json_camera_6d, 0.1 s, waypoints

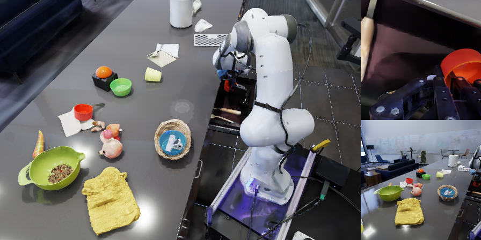R 303 -182 1505, 0 68 73, -3 -73 68, 5. Camera 928, 0 -68 -73
{"arm": {"position": [0.303, -0.182, 1.505], "rotation": [-0.999, 0.028, -0.020, -0.034, -0.731, 0.681], "gripper": 0.005}}

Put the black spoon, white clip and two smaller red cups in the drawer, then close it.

{"arm": {"position": [0.303, -0.159, 1.533], "rotation": [-0.999, 0.026, -0.021, -0.034, -0.734, 0.678], "gripper": 0.003}}
